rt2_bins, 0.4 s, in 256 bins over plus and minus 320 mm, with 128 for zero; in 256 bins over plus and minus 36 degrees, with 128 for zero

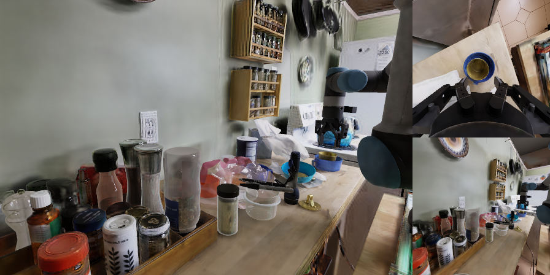R 352 -267 115, 0 1 -100, -91 41 0, 65. Camera 91 744 320, 68 -71 -20, -72 -69 1

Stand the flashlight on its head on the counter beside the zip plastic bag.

0 128 129 129 127 128 128 99
